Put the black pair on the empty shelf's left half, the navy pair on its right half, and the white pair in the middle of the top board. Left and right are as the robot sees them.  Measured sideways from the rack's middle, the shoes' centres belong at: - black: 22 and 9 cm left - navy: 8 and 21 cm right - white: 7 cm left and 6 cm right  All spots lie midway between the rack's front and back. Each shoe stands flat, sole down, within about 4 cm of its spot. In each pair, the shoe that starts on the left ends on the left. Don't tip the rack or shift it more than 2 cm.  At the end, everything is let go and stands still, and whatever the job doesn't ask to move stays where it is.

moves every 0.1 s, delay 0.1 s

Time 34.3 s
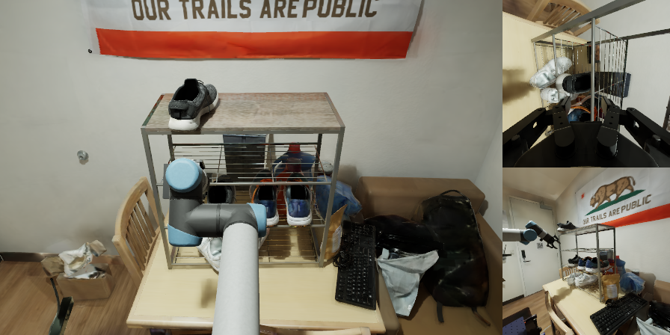C532 R457649466500566575500425566052

R474383480501505500506
R473383487500505500505
R473384492500505500500
R473387502500504500500
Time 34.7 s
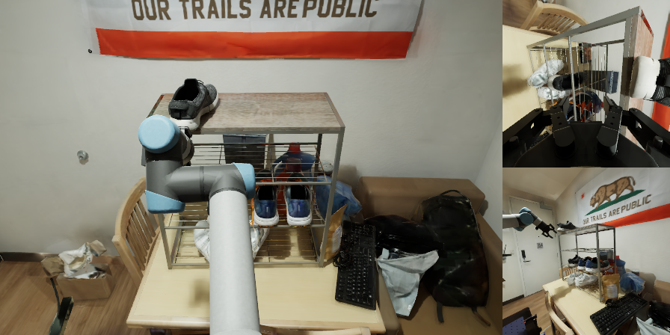C532 R450621461503565576503424565058

R474390510499504500500
R477404515499504500500
R480418517499504500500
R486443513499503500500
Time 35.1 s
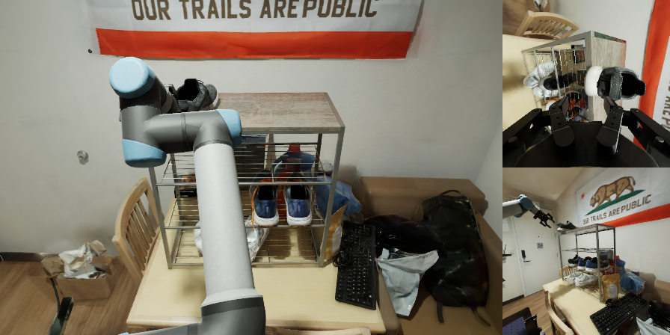C532 R444594463506565575505424565060

R491465508
R495482504
R497492502
R499497501
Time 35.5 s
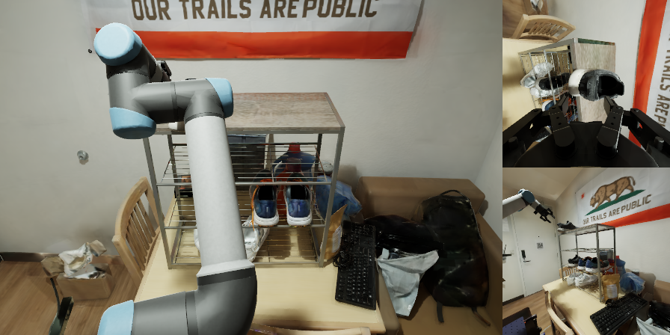C532 R442583466508566575506425566060

hold
hold
hold
hold
